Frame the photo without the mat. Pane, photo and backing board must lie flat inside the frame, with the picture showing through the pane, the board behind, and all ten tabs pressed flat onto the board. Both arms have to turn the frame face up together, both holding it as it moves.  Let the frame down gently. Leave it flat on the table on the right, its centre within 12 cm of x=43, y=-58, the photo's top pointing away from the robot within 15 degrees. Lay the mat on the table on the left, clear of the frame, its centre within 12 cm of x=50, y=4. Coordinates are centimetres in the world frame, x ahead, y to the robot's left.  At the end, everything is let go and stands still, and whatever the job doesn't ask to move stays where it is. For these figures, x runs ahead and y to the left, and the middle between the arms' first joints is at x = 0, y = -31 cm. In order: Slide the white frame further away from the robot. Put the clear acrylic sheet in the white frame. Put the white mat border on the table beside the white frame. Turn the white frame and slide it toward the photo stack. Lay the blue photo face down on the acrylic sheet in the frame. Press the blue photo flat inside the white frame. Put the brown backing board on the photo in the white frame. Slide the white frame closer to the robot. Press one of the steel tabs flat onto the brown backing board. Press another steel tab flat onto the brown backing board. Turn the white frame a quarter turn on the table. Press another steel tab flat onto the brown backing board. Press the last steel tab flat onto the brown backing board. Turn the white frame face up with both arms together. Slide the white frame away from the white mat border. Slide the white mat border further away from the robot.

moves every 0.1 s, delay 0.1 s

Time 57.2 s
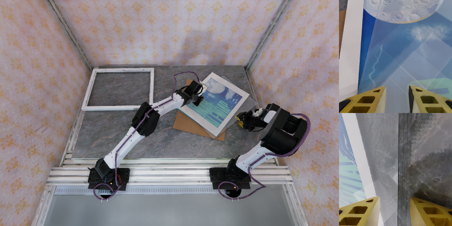C561 R604712360465580549547560435027 L548712401550570551571501429023

R497507493496500499500 L491513494495498505500
R498507493496500499500 L491512494495498504500
R498507492496500499500 L491512494495499504500
R498507492496500499500 L492512494496499504500
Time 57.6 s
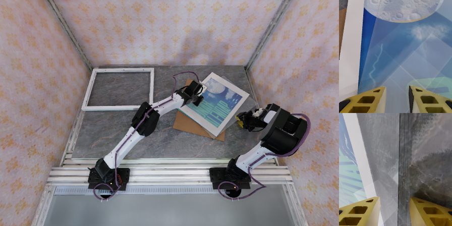C561 R604712360465580549547560435027 L548712401550570551571500430023

R498507492496500499500 L494512495496499504500
R499507492496500499500 L495512495497499504500
R499507492496500499500 L495511496497499504500
R498507492496500499500 L495511496497500503500
R498507492496500499500 L495511497497500503500
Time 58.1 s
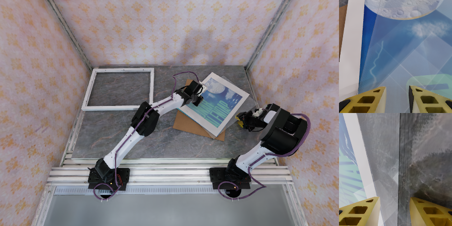C561 R604712360465580549547560435027 L548712400549571550571500430023

R498507492496500499500 L495511497497500503500
R499507492496500499500 L496511496497500503500
R498507492496500499500 L496511496497500503500
R498507492496500499500 L496511496497500503500
R498507492496500499500 L496511496497500503500
R498507492496500499500 L496511496497500503500
R498507492496500499500 L496511496497500503500
R498503491495500500500 L496511496497500503500
R497500491495500500500 L496511496497500503500
R498499493496500500500 L496512496497500503500
R499498495497500499500 L496512496497500503500
R497498498499501500500 L496511496497500503500
R496498501500501501500 L496511496497500503500
R494497503501501502500 L496511496497500503500
R492498504502501503500 L496511496497500503500
R490497506503500503500 L496511496497500503500
R489497508503500504500 L496511496497500503500
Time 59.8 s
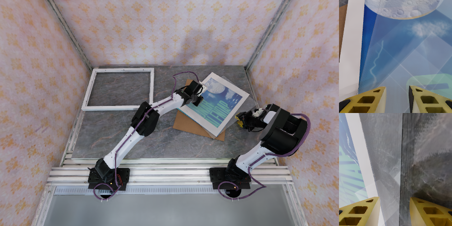C561 R603712360464579550546562437027 L548712400549571550571500430023

R490495507505499505500 L496511496497500503500
R492494506507499507500 L496511496497500503500
R495493505509500508500 L496511497497500503500
R497491506510500508500 L496511497497500503500
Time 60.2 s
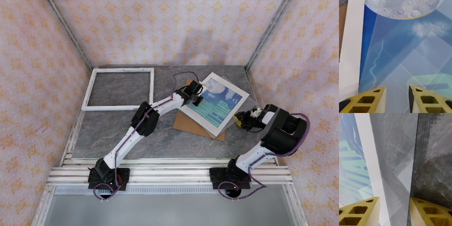C561 R600712361459575553545567440027 L547712400549571550572500430023

R497489507513499509500 L496511496497500503500
R497486507515499510500 L497511496497500503500
R497485507516498510500 L496511496497500503500
R497484508517498510500 L496511496497500503500
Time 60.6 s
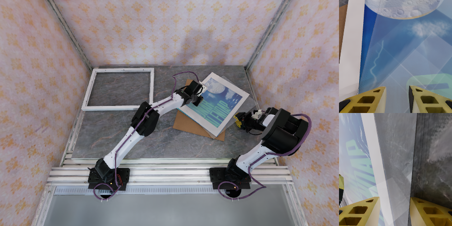C561 R600711361455568559539574445027 L547712400549571550572500430023

R496483508518498511500 L496512496497500503500
R496481508518497511500 L497512496498500503500
R496480508519497511500 L496512497498501504500
R496479509519497510500 L496512497498501504500
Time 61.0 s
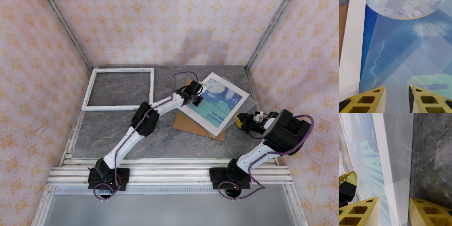C561 R601709361451556566531583453027 L547712400549571550572500431023

R495477509520497510500 L496511497498501504500
R496474509520497511500 L496511496498501504500
R497473510519497512500 L496511496498501504500
R496471509519497512500 L496510496498502504500
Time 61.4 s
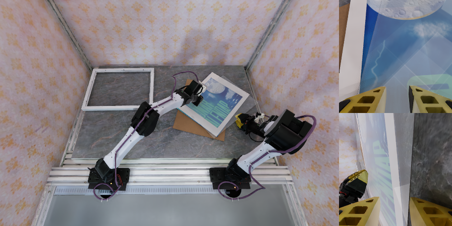C561 R601708361448544573525590463027 L547712400548571551573499431023

R495468510518497512500 L497510496498502504500
R495465509517497511500 L497510496498502504500
R493466508515496510500 L498510496498502503500
R491468506513496509500 L498510497498502503500
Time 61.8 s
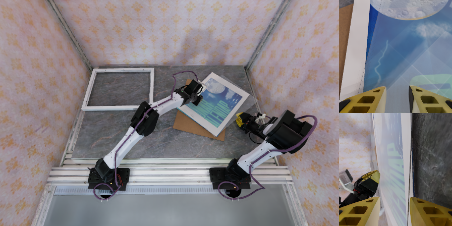C561 R601705362446533578518594472027 L546711401547572551573500432023

R492472505511495507500 L499510496498502503500
R493475504509495506500 L499511496498503503500
R494476504509495504500 L500511496498503503500
R494478504508495504500 L500511496499503503500
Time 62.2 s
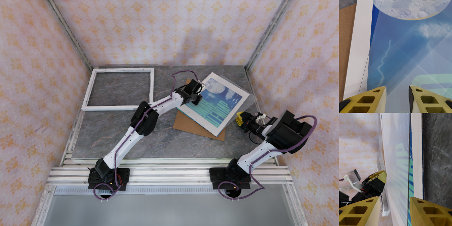C561 R601703363446527579513596476027 L546711401547572551574500433023

R494479503508495503500 L500511496499503503500
R494480503507495503500 L501511496499503503500
R494482503506495502500 L501512496498503502500
R495485502505496501500 L501512496498503502500
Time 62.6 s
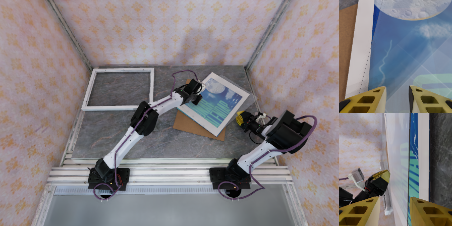C561 R600701363444525579511597478027 L545710401547572551574500433023

R496487502504497500500 L502513495498503502500
R497491502503498500500 L502513495499503502500
R498496502 L502514495499503502500
R499499502 L503515495498504502500
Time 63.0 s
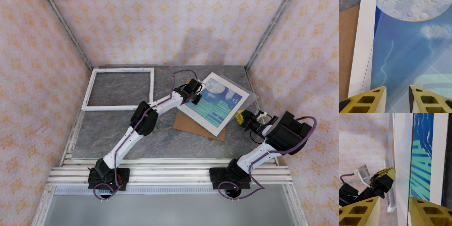C561 R599698363442521579511598482027 L545710402546572552574500433023

R500501502 L503515495498504502500
R501502501 L503515495498503502500
R501502501 L503515495499503502500
R501502501 L503515494499503502500
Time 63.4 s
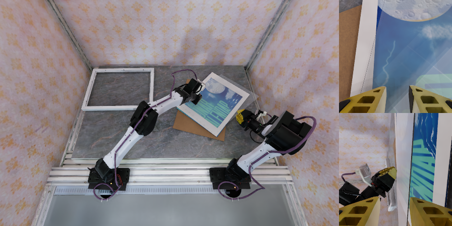C561 R599697364441520579511598483027 L545710402546572552575500433023

R501502501 L503515494499503502500
R502502500 L503515494499503502500
R504503500 L504515494499504502500
R504503500 L504515494498504502500
R504502500 L504515494498504502500
R505505499499501499473 L504515494499503502500
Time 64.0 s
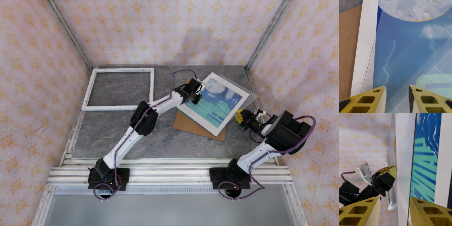C561 R598697364440520578511598484027 L545709402546572552575500433023

R505508499499501499472 L504515494499503502500
R504508499499501500489 L503516494498504502500
R502508499 L504517494498504502500
R502507499 L504517494498503502500
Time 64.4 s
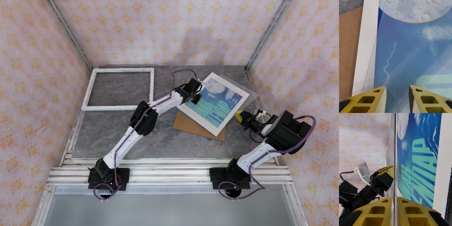C561 R598697364440520578512598484002 L545709402546572552575501434023

R502507499 L503516494498503502500
R502507499 L504516494498503502500
R502506499 L504516494498503502500
R502505499 L504516494498503502500
R501503499 L503516494498503502500
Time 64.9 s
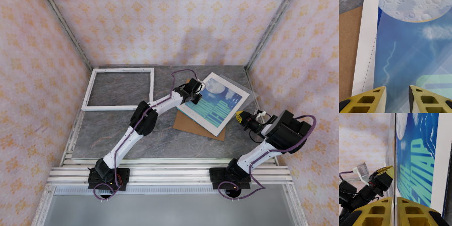C561 R598698364440520578512598484002 L545709402546572552575501433023

R501503499 L503515494498503502500
R501502499 L503515494499503502500
R501502499 L504516494498503502500
L503515494498503502500
L503515495498503502500
L503515495499503502500
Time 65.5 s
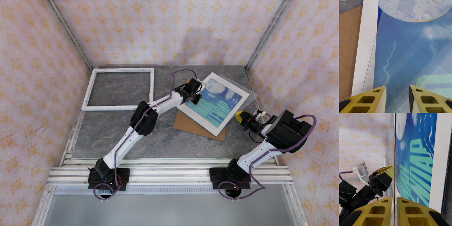C561 R598698364440520578512598484002 L545709402546572552575501433023

L503515494499503502500
L503515495499503502500
L500509491496503504500
L496502487494503506500
L495491486493503507500
L496480487493503507500
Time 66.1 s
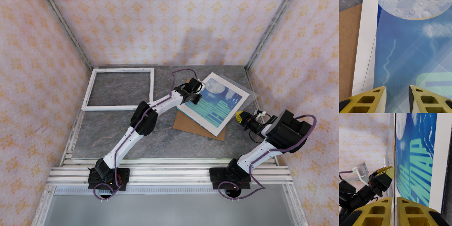C561 R598698364440520578512598484002 L544709401544575550574501433023

L491464489495503505511
L487447492498502501511
L475445490500500499513
R500500500498501502499 L464442488501499498508
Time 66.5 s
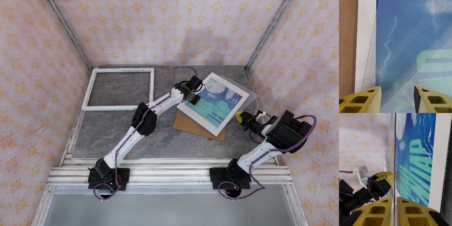C561 R599699364441520578512598484002 L539709396535584542574503433035

R499486504499501503499 L455442487501498497511
R498471507500501504499 L456442492502497495507
R497451511505501504499 L457441498504496494507
R496433515511501504499 L456443498504495494500
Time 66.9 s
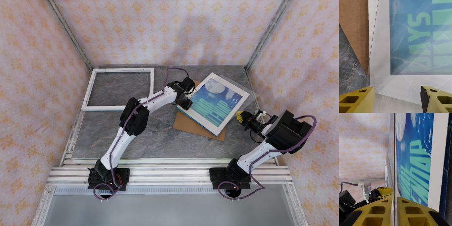C561 R599696365442520579509598482002 L521707384523592530575503434047

R493425513517502505499 L460443499505495494500
R487424509520503504499 L466434505509494490500
R487435506518509503499 L476426514515495486500
R492439506517515500499 L482426518518495484500
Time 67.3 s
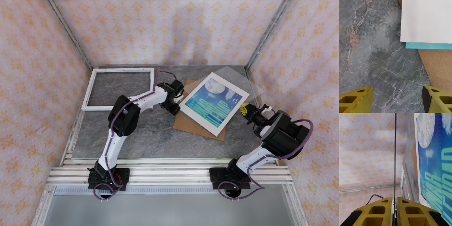C561 R600682368446510583496599486002 L501709374510598517578503438050

R497447505515520496499 L497433524520497484500
R502454504513522494499 L509440529520498484500
R505461503511524493499 L518444532520499484500
R506466502509524493499 L519445533520499484500
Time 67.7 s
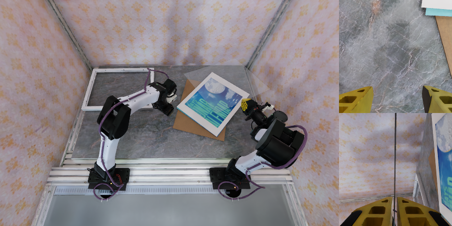C561 R598670369458503591491599493002 L493705371509598517580503440050

R507471501507525494499 L519445533520499484500
R509474500506526495499 L519445533520499484500
R510476499505526495499 L536456541518502485500
R511475499505527495499 L553470548516504486500
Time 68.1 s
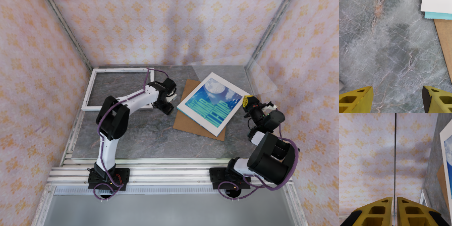C561 R598663369476501597492600497002 L493702372511598519581502441050

R504470497508523494499 L571490555514506488500
R497465496510518493499 L576517551508507492500
R499471495510513493499 L574535542506507495500
R503478496508510493499 L570537538506507494500
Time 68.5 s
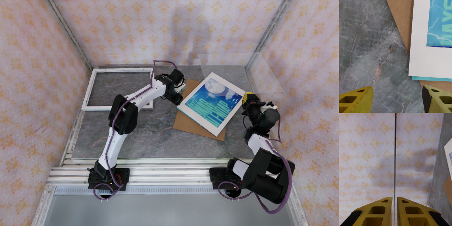C561 R596657370491500600493600500002 L510700388520594529579502438050

R506483496507509493499 L548518526506505494500
R503484496508506493499 L529501518506503494500
R501480496509505492499 L514491509505501495500
R499478496510504492499 L514487509506501495500
